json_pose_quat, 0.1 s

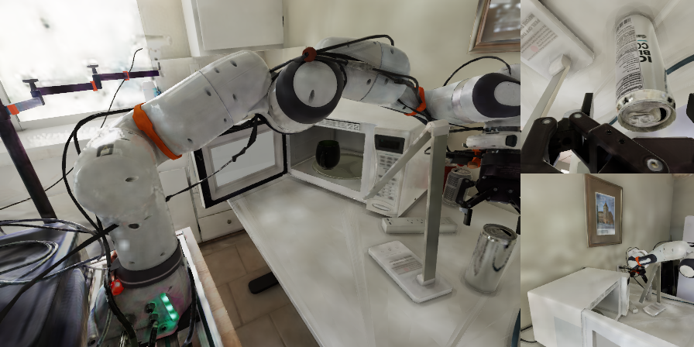R 671 -274 146, -36 -25 -90, 63 -78 -3, 88. Camera 48 -470 535, 37 83 -42, 90 -44 -8
{"arm": {"position": [0.671, -0.274, 0.146], "rotation": [0.059, 0.918, 0.328, -0.215], "gripper": 0.088}}

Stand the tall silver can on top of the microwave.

{"arm": {"position": [0.668, -0.286, 0.134], "rotation": [0.075, 0.915, 0.333, -0.214]}}
